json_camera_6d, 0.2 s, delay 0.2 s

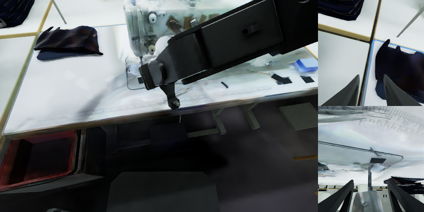R -17 -98 458, -29 -9 95, -89 39 -23, 54. L -556 -276 483, -13 -31 94, 92 -38 0, 39. Base. Camera 420, 0 -50 -87
{"right": {"position": [-0.017, -0.098, 0.458], "rotation": [0.354, 0.916, 0.190, -0.890, 0.392, -0.232], "gripper": 0.054}, "left": {"position": [-0.556, -0.276, 0.483], "rotation": [-0.364, -0.868, -0.337, 0.923, -0.385, -0.004], "gripper": 0.039}, "base": [0.000, 0.000, 0.000]}

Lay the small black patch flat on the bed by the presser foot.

{"done": true}
